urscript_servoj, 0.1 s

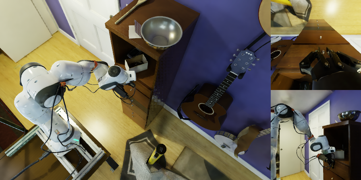R joints -1 4 -6 -143 21 168 -28, 555 -75 152, 38 2 -93, -6 100 0, 33. Camera 116 -532 1284, 33 31 -89, 68 -73 0
servoj([-0.0114, 0.0741, -0.1026, -2.4965, 0.3591, 2.9343, -0.4915])
rq_move(158)

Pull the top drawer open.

servoj([-0.0114, 0.0894, -0.0985, -2.4810, 0.3770, 2.9430, -0.5031])
rq_move(254)
